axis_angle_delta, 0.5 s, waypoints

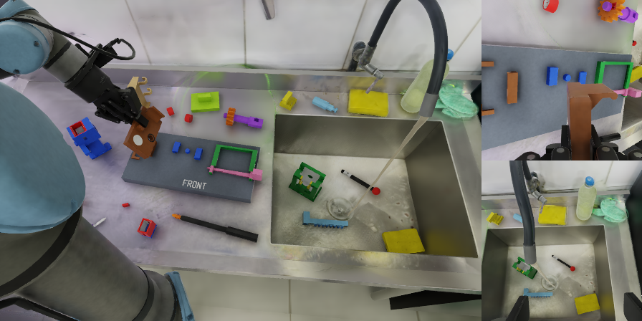R 371 -361 691, 50 0 -87, 1 -100 0, 87. L 484 316 423, -13 -55 -82, 4 -83 55, 17. Camera 73 10 1020, 47 8 -88, 9 -100 -4

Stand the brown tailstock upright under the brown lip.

left position: -6.3 -10.2 0.0; rotation: -0.84 0.44 0.33 15.1; gripper: 0.0
